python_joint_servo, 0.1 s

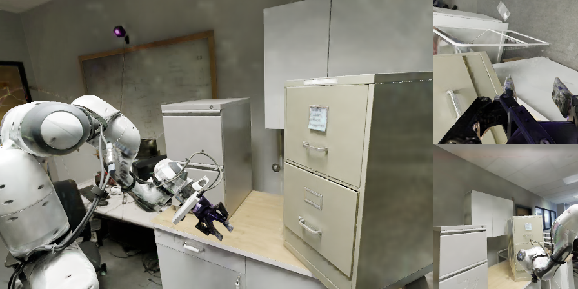R joints -11 -9 8 -146 -63 129 27, 452 -165 252, 12 -71 -69, -21 66 -72, 52. Camera -175 -567 761, 81 54 -24, 54 -84 -6
arm.servo_j([-0.196, -0.153, 0.141, -2.553, -1.094, 2.245, 0.479])
arm.gripper.move(0.052)

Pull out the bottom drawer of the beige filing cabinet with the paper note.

arm.servo_j([-0.231, -0.027, 0.138, -2.482, -1.358, 2.263, 0.654])
arm.gripper.move(0.053)
